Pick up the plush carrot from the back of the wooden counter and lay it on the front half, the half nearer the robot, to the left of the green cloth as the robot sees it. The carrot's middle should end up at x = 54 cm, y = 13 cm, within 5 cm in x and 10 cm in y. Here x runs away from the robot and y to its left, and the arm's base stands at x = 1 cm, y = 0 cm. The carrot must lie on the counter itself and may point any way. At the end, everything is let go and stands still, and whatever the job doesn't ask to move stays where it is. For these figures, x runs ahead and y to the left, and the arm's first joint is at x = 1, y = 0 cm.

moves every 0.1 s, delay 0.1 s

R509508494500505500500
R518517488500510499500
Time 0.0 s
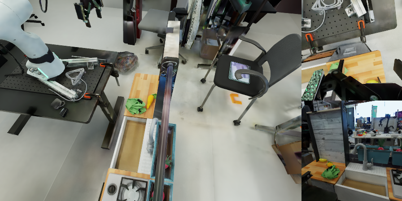C558 R431591416491600503538501593085e321495413

R527525482500515498500
R532531478500518499500
R534533478500519499500
R536534478499519499500
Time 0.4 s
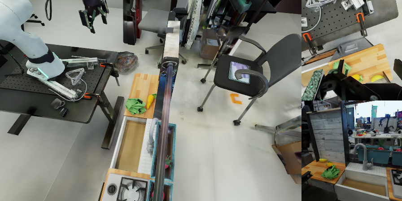C558 R437597412494600504550499587085e327493412

R537533479499519499500
R538531479499519499500
R539530479499519499495
R539530479499519499495
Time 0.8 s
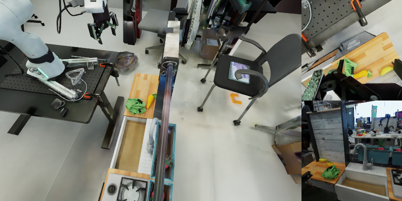C558 R446608405496600505565498576085e340492410

R539531480498519499500
R539532480499519499500
R540533481499519499500
R540533480499519499500
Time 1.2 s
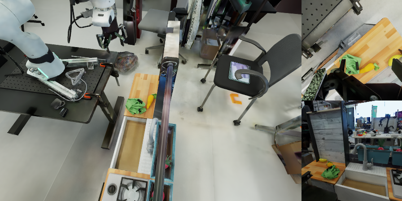C558 R455617399499600505578498563080e353492407

R540534480499519499500
R539535480499519499500
R539536480499519498500
R538536480499519498500
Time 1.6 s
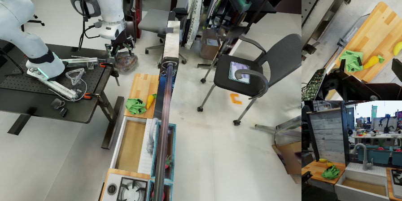C558 R464627394501600504588497547080e366495402

R538537480500520498500
R537537480500520498500
R537538480500519498495
R537539480499519498495
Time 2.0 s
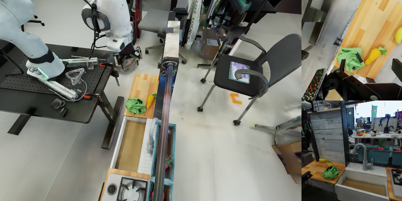C558 R473638389504600504595495529079e378500397

R536540481499519498500
R536541483499519498500
R535542484499519498500
R534543485498519498500
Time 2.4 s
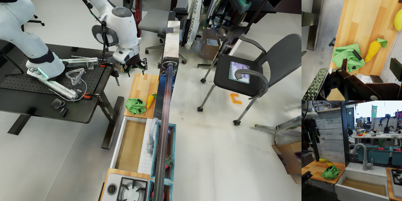C558 R480650384506600503599493511075e389507393

R533544485498519498500
R532545486498519498500
R530542487498518498500
R525532490499514499500
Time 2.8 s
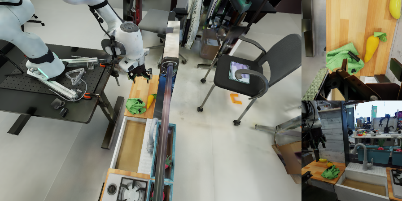C558 R487662380508600501599492492075e400516391

R522528492499512499500
R519523494499511498500
R517520495499510498500
R515518496499509498500
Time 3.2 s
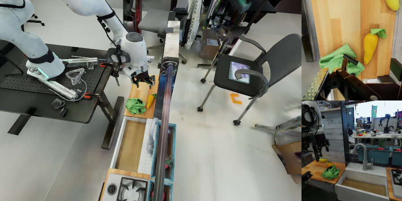C558 R491671378508600500598492481075e406523391

R513515497499508498500
R513512497499507498500
R512511497499507498500
R511509497500507498500
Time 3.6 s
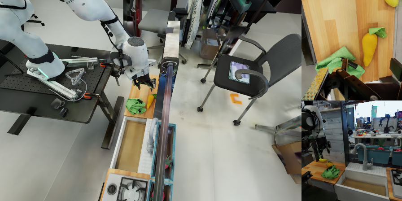C558 R492676377509600499597491476075e409527392

R511509497500506499500
R510509497500506499500
R510506497499505499500
R509504498499504499500
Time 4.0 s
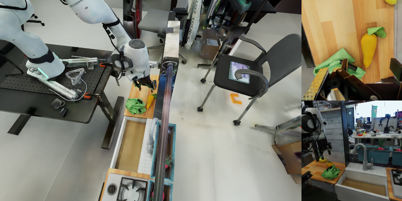C558 R493679377509600499595491472075e411530392

R508501499499503499500
R507500499
R507499499
R506499498
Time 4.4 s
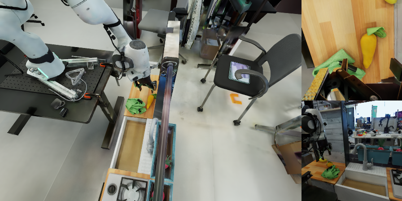C558 R494679377509600498595491471075e411531392

R505500499
R504500499
R502501500
hold
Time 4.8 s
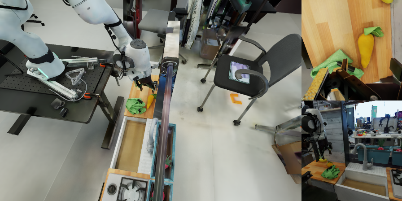C558 R495679377510599498595490469075e412531393

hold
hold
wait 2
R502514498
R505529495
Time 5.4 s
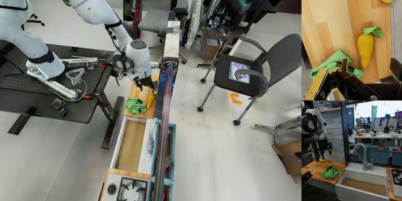C558 R495680377510599498594490469075e412532393

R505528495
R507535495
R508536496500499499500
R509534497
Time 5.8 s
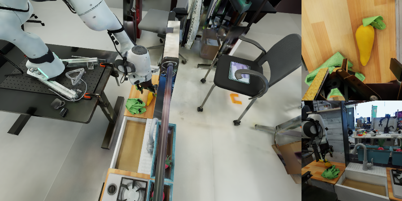C558 R496687376510599497594490468075e415537393

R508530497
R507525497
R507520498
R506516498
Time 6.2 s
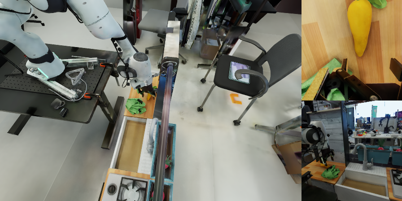C558 R497696375510599497594490468075e418545392

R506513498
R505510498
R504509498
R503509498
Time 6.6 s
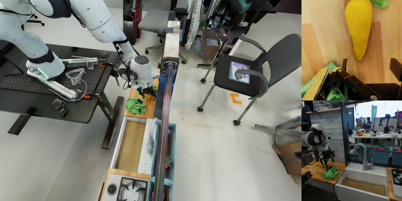C558 R498700375510599497594489468075e420549392

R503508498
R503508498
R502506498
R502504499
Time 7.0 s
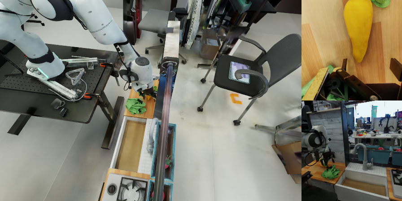C558 R499703375510599497594489468075e420551392

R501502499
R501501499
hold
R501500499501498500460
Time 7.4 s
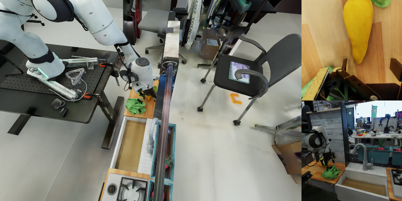C558 R499703375510599497594489468075e421552392

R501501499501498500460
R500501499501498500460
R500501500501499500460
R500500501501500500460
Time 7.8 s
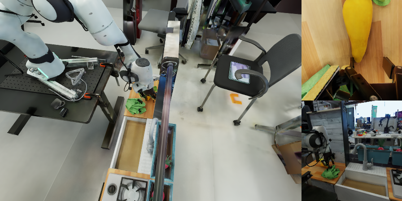C558 R499703374511599497595489470047e421552392

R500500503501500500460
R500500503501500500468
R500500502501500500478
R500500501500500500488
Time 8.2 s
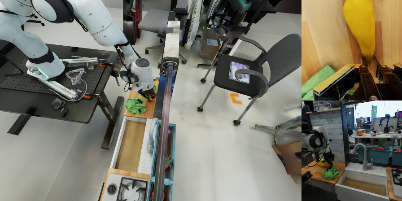C558 R499703375511599498595489470008e420552391

hold
hold
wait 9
R500499500500500501534
R500499499500500501534
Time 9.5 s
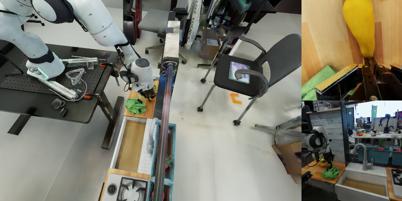C558 R499703375511599498595489470005e420552391

R499500499500500501533
R499500499500500501523
R499500499500500501513
hold
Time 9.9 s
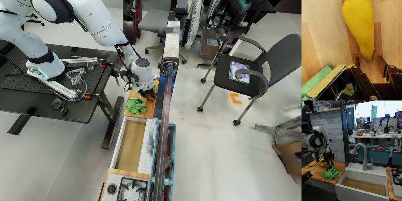C558 R499703375511599498595489470037e420552391

hold
hold
hold
hold
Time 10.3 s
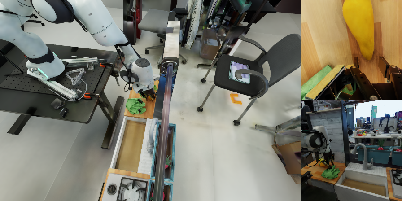C558 R499703375510599498595490470038e420552391

hold
hold
hold
R499489504500496501533
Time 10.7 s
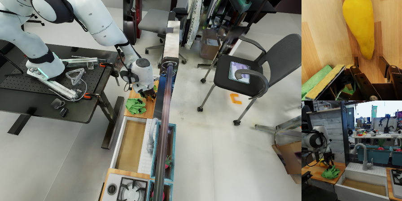C558 R499703375510599498595490470038e420552391

R498479507500492502533
R497467520500487505530
R495456532500483506520
R494460536500484506511
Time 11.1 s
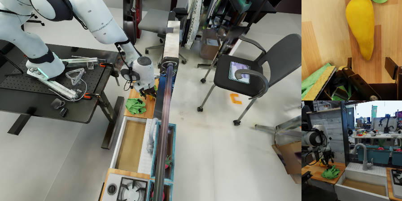C558 R500700377508600498597492477064e420550392

R491469533501486505500
R488480526501489504500
R487488518500492503500
R488492513500494503500
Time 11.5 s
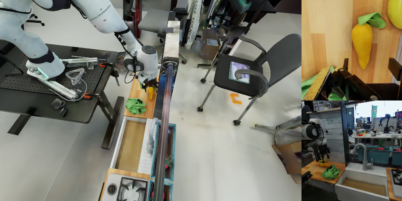C558 R501692386503600500599497490071e419544396

R489492511500494502500
R490491511500495502500
R491490511500495502500
R491489512500495502500
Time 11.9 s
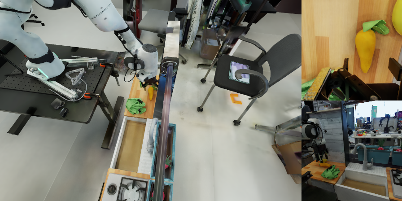C558 R500692389501600499600499494071e419544397

R492490510501496501500
R493491507501497501500
R492492504
R492492502
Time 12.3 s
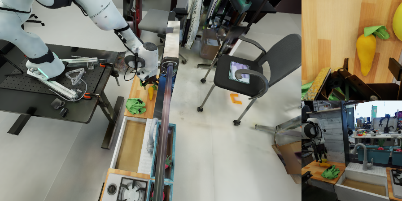C558 R500692391500600500600500496071e418543398

R493492502
R493492502
R493492502
R494494501
R496496500
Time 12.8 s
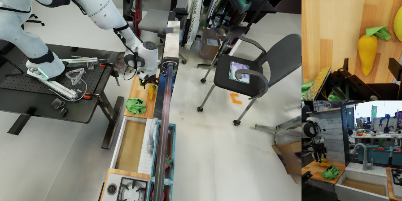C558 R499690392500600500600500498071e418542398

R498499499
hold
R501502500
R501502501
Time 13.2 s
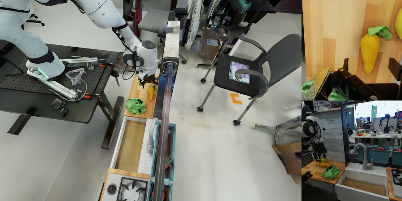C558 R498689392500600500600500498071e417541397

R502502501
R502502500
R502502500
R502502500
R502502500
R502502500
R504513498
R506523498
R508529497
R510526497
R512525496
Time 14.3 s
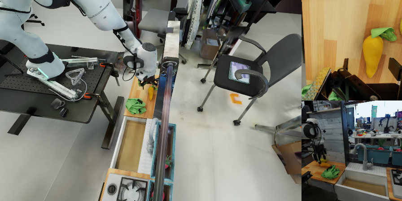C558 R497693392498600501600502498071e418543397

R513521496
R513519496
R512517496
R512515496499500497500
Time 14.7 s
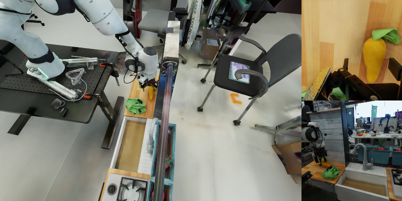C558 R497699392498600501600502498071e420548397

R511514496499500497500
R511514496499500497500
R511512496499500497500
R511511496499500497500
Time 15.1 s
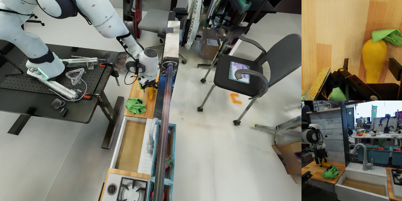C558 R498701392498600501600502498071e421551396

R510510496499500497500
R510508496499500497500
R509507496
R509505496
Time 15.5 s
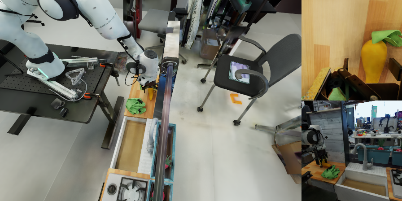C558 R498703392498600501600502498071e421552396

R509505496
R508504496499500497460
R508505496499500497460
R506505496499499498460
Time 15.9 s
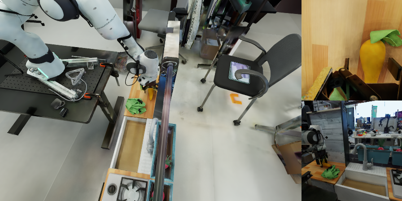C558 R499703392499600501600501498063e421553396

R504504498499499499460
R503502499499500499460
R502500501500500500463
R501499501500500500471
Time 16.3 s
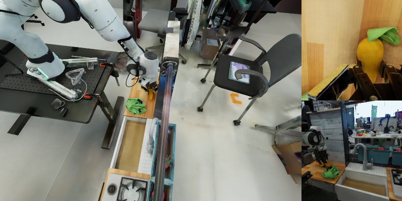C558 R501705391500600500600500498030e422554396

R500499501500500500471
R499499501500500500471
hold
hold
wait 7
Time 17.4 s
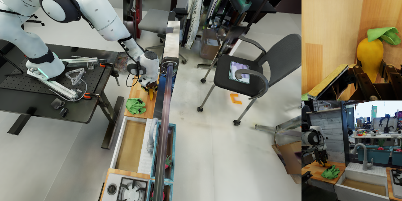C558 R501704391501600500600499498030e422554397

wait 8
R498494500
R497490500
R493481501
R489472503
R478465508
R467460514
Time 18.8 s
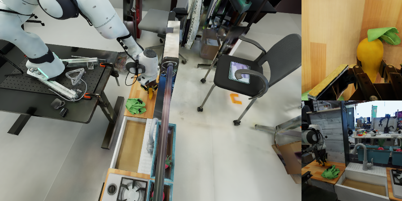C558 R500701391501600500600499498030e421550397

R470469512
R477478508
R487487503
R494494500
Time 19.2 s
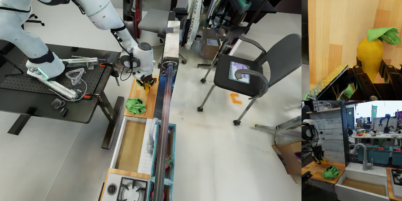C558 R493693395500600500600500500030e418541399

R498497499
hold
R501498500
R501498501
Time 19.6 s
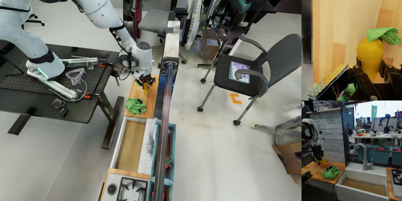C558 R492692394500600500600500499030e417539399

R501498501
hold
hold
hold
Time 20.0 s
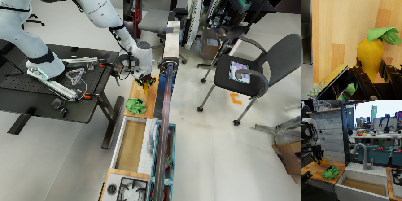C558 R492692395501600500600499498030e417539399

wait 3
R489498508
R479496517
R472502526
R470507531
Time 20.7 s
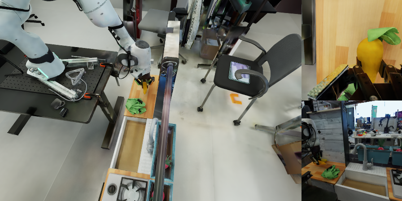C558 R489692397500600500600500498030e416538400

R473510529
R482508519
R490511510
R496513504
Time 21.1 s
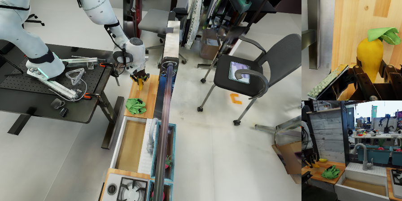C558 R481695406500600500600500499030e416537405

R499516501
R501519501
R502520502
R503520503
